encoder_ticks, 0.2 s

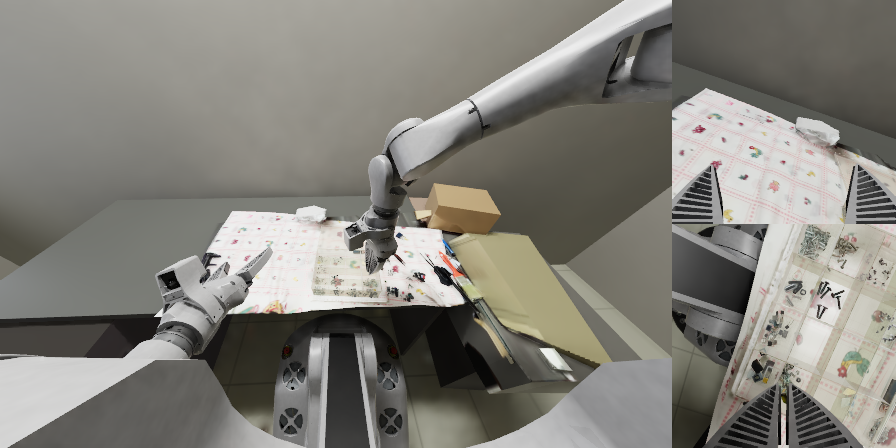R joints 46 -30 -129 -124 54 -49 35, 240 -88 91, -1 0 -100, 94 35 -1, 5. L joints 142 -18 -9 -167 -17 31 -11, 209 261 189, 92 1 -38, 14 -94 32, 119. Base. Camera -108 26 597, 75 0 -66, 0 -100 1
2572,1710,582,635,2666,1489,2443,5,3665,1841,1943,151,1850,2395,1922,119,0,0,2048

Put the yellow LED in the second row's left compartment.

2577,1782,568,707,2547,1624,2541,3,3665,1841,1943,151,1850,2395,1922,119,0,0,2048
